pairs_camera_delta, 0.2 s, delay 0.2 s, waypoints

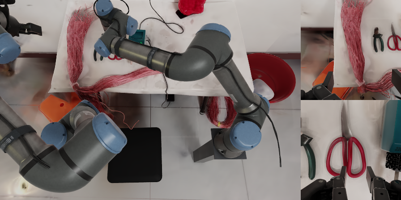R -198 -327 1139, 1 25 97, 100 0 -1, 33. L -483 -267 781, 1 -13 99, 100 -3 -1, 87. Camera 1038, -2 -37 -93

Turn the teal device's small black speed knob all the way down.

R: position x=+53 y=+1 z=-17 rotation rx=+10.0 ry=-1.6 rz=+2.1 grip=+1
